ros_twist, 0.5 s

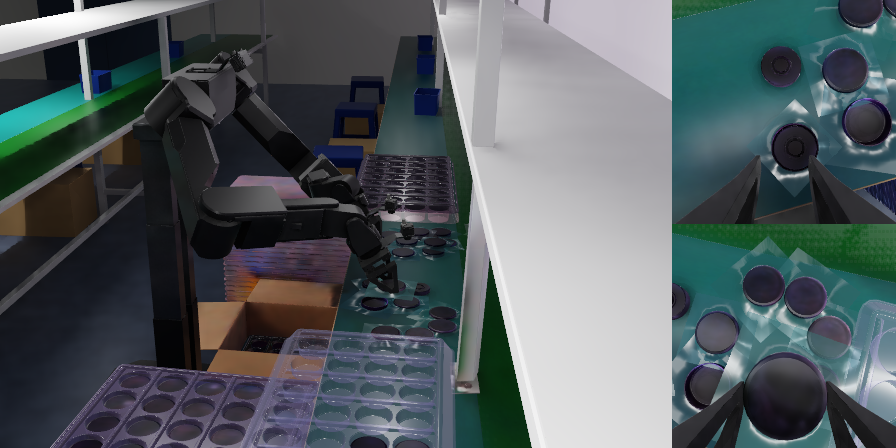R 481 -304 106, 49 11 -87, 23 -97 1, 62. L 436 -87 94, 47 -14 -87, -26 -96 1, 37. Camera 518 -1829 799, -10 93 -34, 99 10 0

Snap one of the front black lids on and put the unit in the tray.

right_twist: {linear: {x: -0.067, y: 0.138, z: 0.005}, angular: {x: 0.01, y: 0.00, z: -0.01}}
right_gripper: {position: 0.051}
left_twist: {linear: {x: 0.138, y: 0.247, z: 0.003}, angular: {x: 0.01, y: 0.00, z: -0.01}}
left_gripper: {position: 0.078}
